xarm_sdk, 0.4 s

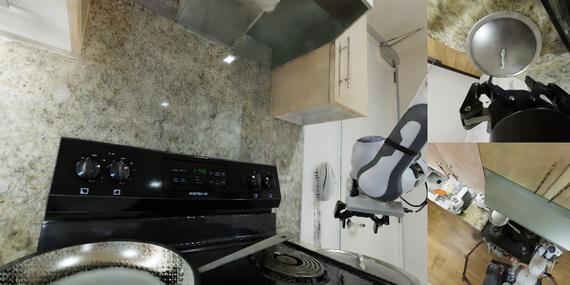R 602 -452 143, 16 -49 -86, 95 31 0, 89. Camera 483 476 293, 67 -73 15, -74 -66 9
arm.set_servo_cartesian([602.4, -451.7, 143.1, 180.0, 30.7, 107.9])
arm.set_gripper_position(850)

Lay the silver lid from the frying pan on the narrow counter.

arm.set_servo_cartesian([601.2, -450.0, 145.0, 180.1, 30.5, 107.9])
